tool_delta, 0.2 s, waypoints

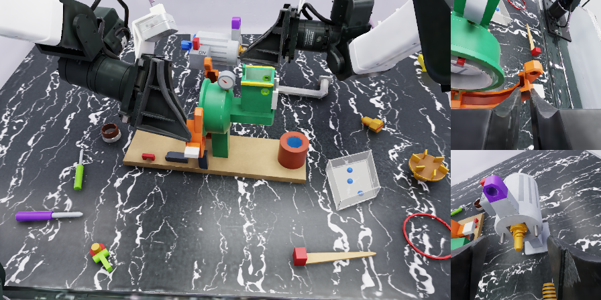R 44 370 609, -97 0 23, 21 34 91, 75. L -64 346 356, 94 20 -28, -12 -55 -83, 12. Camera 483, -1 74 67, 100 2 0

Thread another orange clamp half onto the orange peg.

R500500500499500500501 L500499502500499501488
